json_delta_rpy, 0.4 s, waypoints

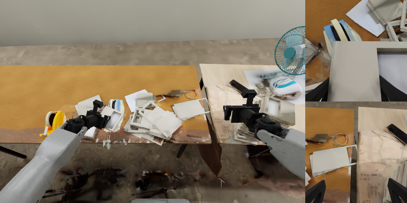R 522 -308 302, 80 0 -60, 2 -100 3, 85. L 561 333 140, 64 -30 -71, -41 -91 0, 59. Base. Head 0 56. Camera 159 61 887, 56 0 -83, 0 -100 0

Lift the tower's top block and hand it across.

{"right": {"position": {"x": -33.3, "y": -139.5, "z": 36.6}, "rotation": {"roll": 0.6, "pitch": -5.1, "yaw": -16.6}, "grip": 0.96}, "left": {"position": {"x": -16.1, "y": 93.7, "z": -0.1}, "rotation": {"roll": -0.3, "pitch": -0.1, "yaw": 9.5}, "grip": 0.21}}
